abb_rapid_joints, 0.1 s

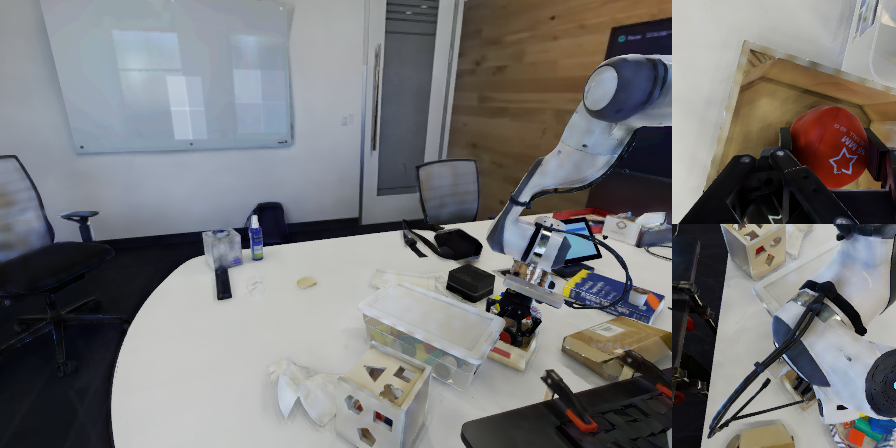R joints -15 49 1 -118 37 148 -7, 470 -58 38, -14 39 -91, 69 70 20, 55. Camera -151 621 662, 89 -29 -35, -30 -95 1
MoveAbsJ [-14.7,49.1,1.4,-117.5,37.1,148.2,-7.5], vmax, fine, tool0;
g_MoveTo 55.0;

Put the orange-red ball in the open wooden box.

MoveAbsJ [-14.7,48.0,1.2,-118.3,37.0,147.8,-7.3], vmax, fine, tool0;
g_MoveTo 61.2;
